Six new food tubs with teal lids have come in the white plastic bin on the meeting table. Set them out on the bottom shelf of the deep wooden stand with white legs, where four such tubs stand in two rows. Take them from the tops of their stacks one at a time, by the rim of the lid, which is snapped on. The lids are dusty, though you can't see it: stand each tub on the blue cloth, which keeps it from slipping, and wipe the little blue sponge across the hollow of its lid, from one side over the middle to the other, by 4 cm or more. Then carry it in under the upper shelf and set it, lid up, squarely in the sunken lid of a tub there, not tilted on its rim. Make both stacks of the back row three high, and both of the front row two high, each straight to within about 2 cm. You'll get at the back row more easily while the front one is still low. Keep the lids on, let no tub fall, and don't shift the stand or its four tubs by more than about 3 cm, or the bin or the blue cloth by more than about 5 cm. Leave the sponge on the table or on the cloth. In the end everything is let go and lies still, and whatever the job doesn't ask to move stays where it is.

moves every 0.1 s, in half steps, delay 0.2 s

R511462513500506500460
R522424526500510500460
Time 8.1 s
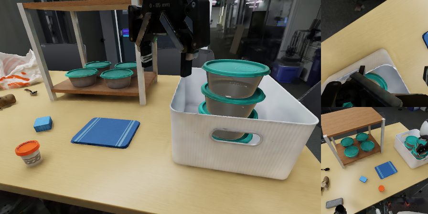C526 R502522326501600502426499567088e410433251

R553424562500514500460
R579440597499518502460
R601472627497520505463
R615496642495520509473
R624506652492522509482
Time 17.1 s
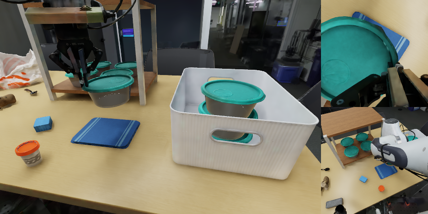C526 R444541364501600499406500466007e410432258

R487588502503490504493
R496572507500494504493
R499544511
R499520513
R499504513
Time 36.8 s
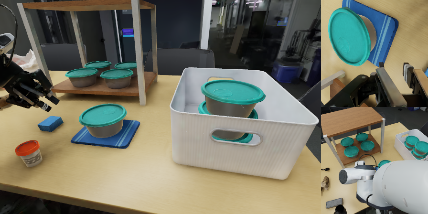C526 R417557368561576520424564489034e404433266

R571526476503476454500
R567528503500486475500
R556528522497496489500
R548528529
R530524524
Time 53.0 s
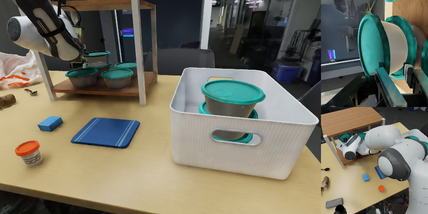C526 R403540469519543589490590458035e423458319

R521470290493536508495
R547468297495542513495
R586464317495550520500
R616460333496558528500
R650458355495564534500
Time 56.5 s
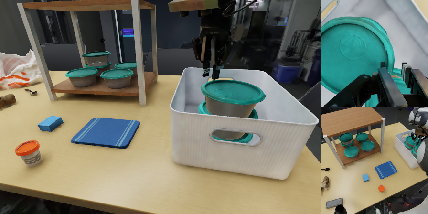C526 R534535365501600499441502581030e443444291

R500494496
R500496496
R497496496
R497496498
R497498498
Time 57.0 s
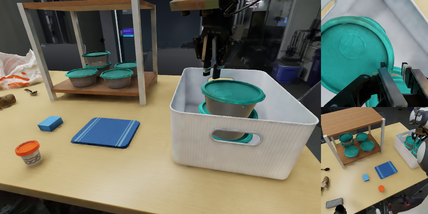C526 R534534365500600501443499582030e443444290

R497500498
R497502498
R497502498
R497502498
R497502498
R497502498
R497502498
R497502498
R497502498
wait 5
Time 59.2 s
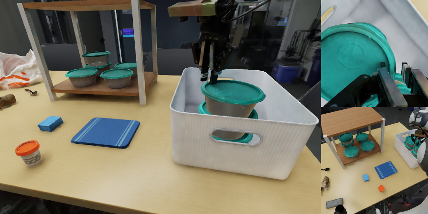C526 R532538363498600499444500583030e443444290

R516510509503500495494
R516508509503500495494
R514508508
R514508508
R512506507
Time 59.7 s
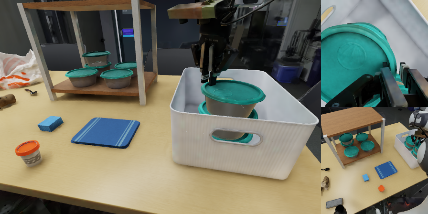C526 R532539364498600499444500583024e443444290

R509506505
R505506503
R503506502
R503506502
R503504499
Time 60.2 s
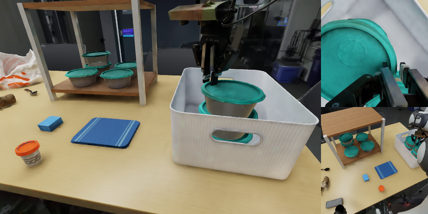C526 R534539364500600501444500583024e443444290

R503504499500500500477
R503504499500500500477
R503504499500500500479
R500504500499500502489
R498504499499500502495
R498504499499500502495
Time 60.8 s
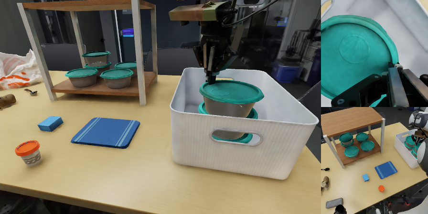C526 R534539365501600501444500583006e443444290

R498504499499500502495
R499504497
R499504497
R499504497
R499504497
R499466497
R499430497
R489388499499496502495
R478352499499494502495
R428368501499484502495
R383400504497474501495
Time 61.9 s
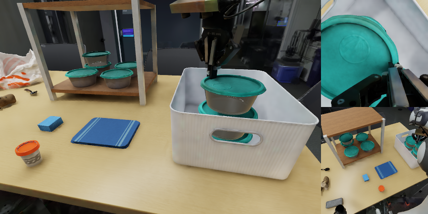C526 R534533365500600501444499583005e442443290

R342440503497462501495
R319470500496456500495
R309488489496454500495
R311496486497452498495
R316504484500452496495
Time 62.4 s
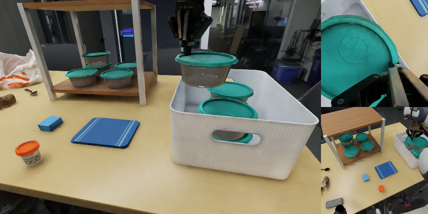C526 R513521371499600501432498573005e433438284

R323512484501452494495
R328522484503454495495
R332530484503454495495
R337540484503454495495
R340548486503454495495
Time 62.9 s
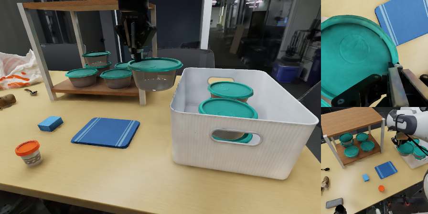C526 R479526375498600500415498553005e421434274

R341552489502456497495
R345554491502456497495
R365562491504462497495
R386570491504466497495
R431582489503476499495
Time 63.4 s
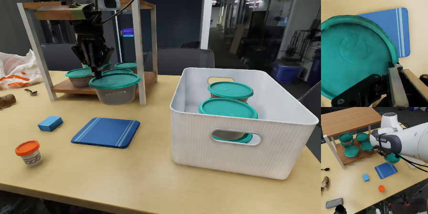C526 R448539376499600499405500530005e415433270

R465592489503484499495
R491580492502490501495
R500566496502492501495
R502534497503494499495
R504508497503494499495
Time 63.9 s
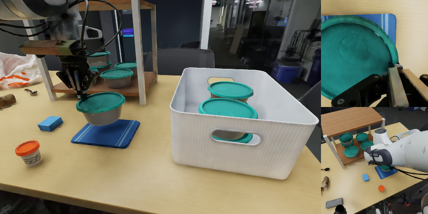C526 R436557375500600500402500521005e415433273

R504490497501494498495
R505484496501494498495
R505482496501494498495
R505482496501494498495
R505482496501494498495
R504484497
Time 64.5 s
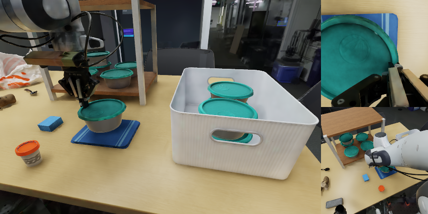C526 R436561376499600500402499520005e416434276

R501490494
R499496493
R498500492
R499502493
R500502496
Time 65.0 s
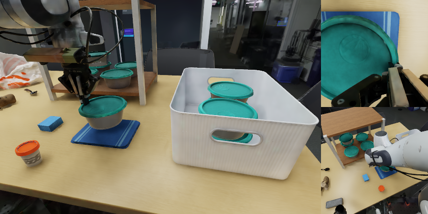C526 R437559376500600501402500518005e415433275

hold
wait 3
R501514503
R502526505
R501534507
R502538513
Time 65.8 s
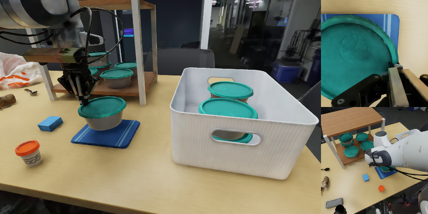C526 R437560375500600500402500517005e415433275

R502536517
R503532520
R503524520
R501518519
R502512517504502500525
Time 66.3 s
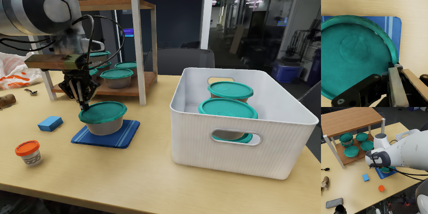C526 R437564374500600498401500517005e416434277

R502510517504502500525
R502510517504502500523
R502510517504502500514
R501510514503502499505
R500508509
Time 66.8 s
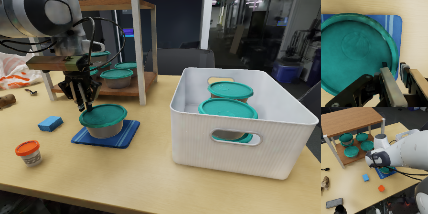C526 R437564375500600499401500517027e416434278

R499506506
R500502504
R500498504
hold
hold
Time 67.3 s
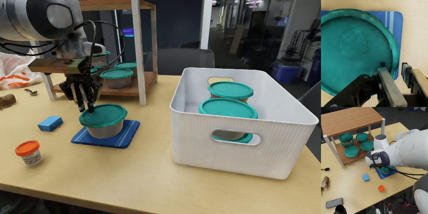C526 R437566376500600500401500517030e417434279

hold
R490472501
R481444501
R436442499499500502540
R396448494499498502540
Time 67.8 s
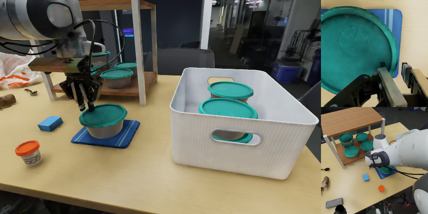C526 R437565377500600501402500518030e417434279

R350470489499498502538
R324488486498498503529
R338530483496500503520
R360566479496500503511
R410588484
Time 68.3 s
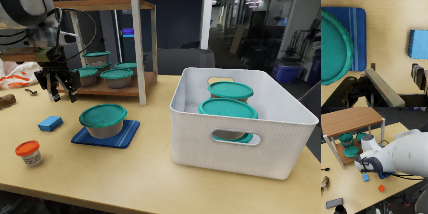C526 R415559380501600502401501516063e413434277

R450602491
R483576493
R496546495
R502518497
R504500497
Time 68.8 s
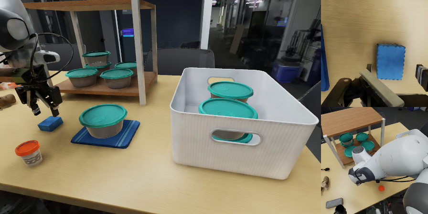C526 R399573379500600500401500516070e412436285

R506496497
R506496497
R506496497
R505496496
R505496496
R503496495
R501498494
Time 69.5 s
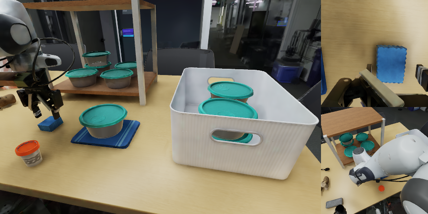C526 R400575379500600500401500516070e412436287

R499500493
R499500493
R498500495
hold
hold
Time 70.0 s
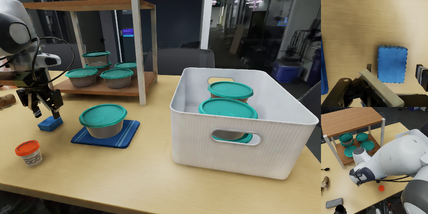C526 R400574378500600500401500516070e412436286

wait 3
R500516504
R502530508
R501536510
R500540509
R498532508
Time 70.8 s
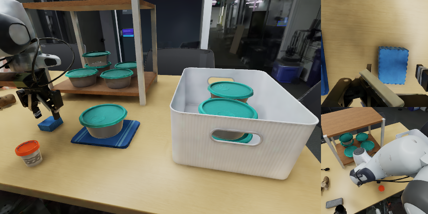C526 R400575378501600501401501516070e412436286

R496522507
R495514509499502502494
R497510510499502502494
R497508510
R497508510
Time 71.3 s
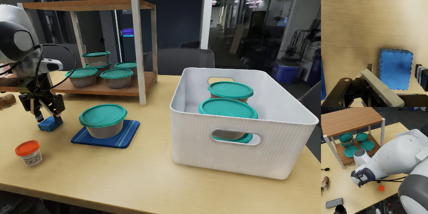C526 R401578378500600501401500515066e413437289

R497508510
R497506510
R498504508
R499502506
hold
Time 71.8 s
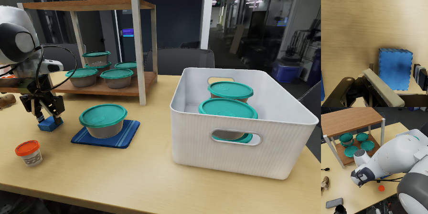C526 R400579379500600500401500516064e413437290

hold
R501498498500500500460
R502498497500500500460
R502498497500500500460
R502498497500500500460
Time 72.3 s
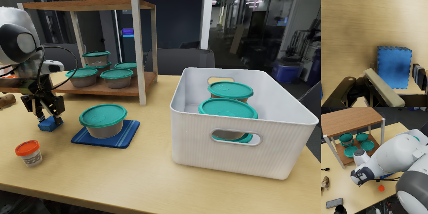C526 R400580379499600500401499516056e414438291

R502498497500500500460
R502498497500500500464
R502498497500500500464
R502498497500500500464
R502498497
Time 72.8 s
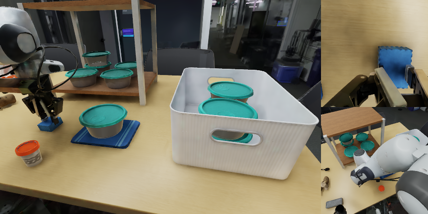C526 R400580380499600500401499516036e413437290

R502498497
R500498496
R500498496
R500446496
R498394495
R498346495
R496318495
R514332492500500500490
R530358487499502502490
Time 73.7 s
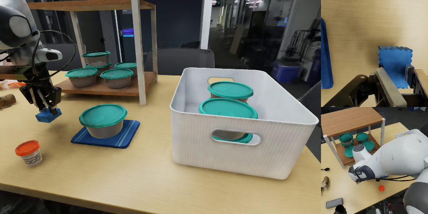C526 R401567380501600501402500518036e412435282

R570410482498508503490
R603450480497512505490
R635486479496518507490
R650508478496520507490
R649520476496520507490
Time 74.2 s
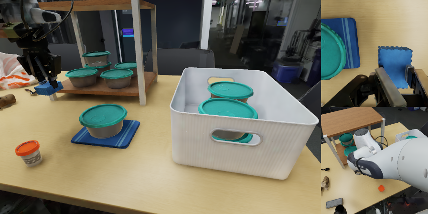C526 R414545378503600502403502524036e409432266

R643526477499520506490
R611534486500514504490
R585544495501510503490
R547556506
R522566510
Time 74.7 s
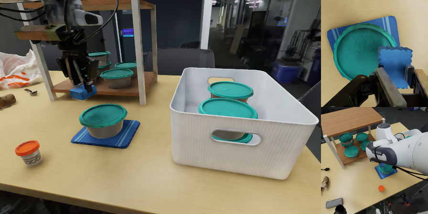C526 R442547372500600500408500539036e413432267

R508570511
R503572511
R504570509
R504568509
R506548510
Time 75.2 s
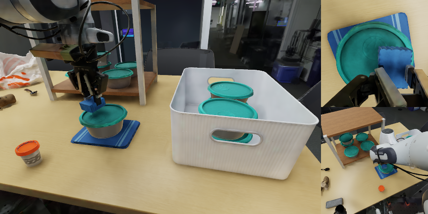C526 R446558372499600500409499542036e416433272

R506528510
R506510510
R506506510
R504506509
R504504509
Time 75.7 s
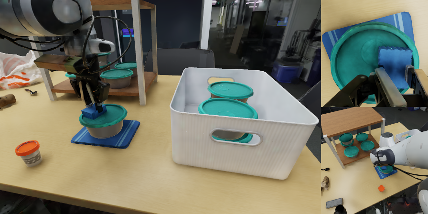C526 R446564372499600500409499541036e417434276

R519504504
R533504498
R546504491
R556506486
R558508482
R556508481
R554508482
R555508480
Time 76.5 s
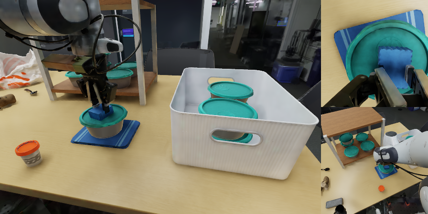C526 R453563370499600501409499542036e418434275

R540508486
R528510491
R514508496498494499490
R507508499498494499490
R504508500498494499490
